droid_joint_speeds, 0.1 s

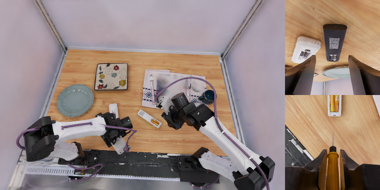R joints 38 62 55 -56 -11 -16, 166 -155 150, 24 40 -89, 84 -55 -2, 18. L joints -63 82 47 -58 -11 76, 147 162 59, 14 13 -98, -65 76 1, 56. Camera -106 -17 937, 47 1 -88, 4 -100 1

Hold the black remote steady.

[0.00, 0.00, 0.00, 0.00, 0.00, 0.00, 1.00, 0.00, 0.01, 0.00, 0.01, 0.00, 0.00, 0.39]
